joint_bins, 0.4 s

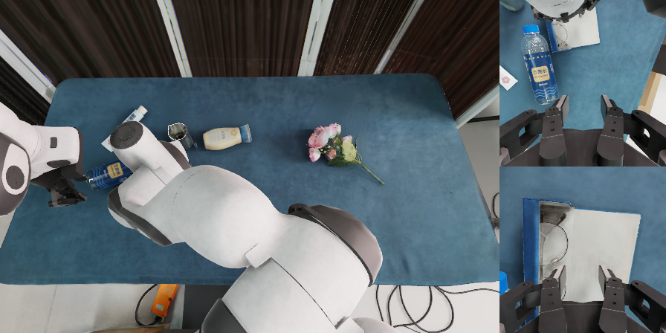R joints 40 42 4 -96 -6 137 65, 496 219 40, 2 -1 -100, -89 -46 -1, 40. L joints 8 -18 7 -143 2 126 44, 421 361 254, 1 0 -100, -97 -23 -1, 40. Camera 205 -24 867, 40 0 -92, 0 -100 0

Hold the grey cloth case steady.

138 103 127 87 77 149 85 119 128 177 127 166 120 138 125 119
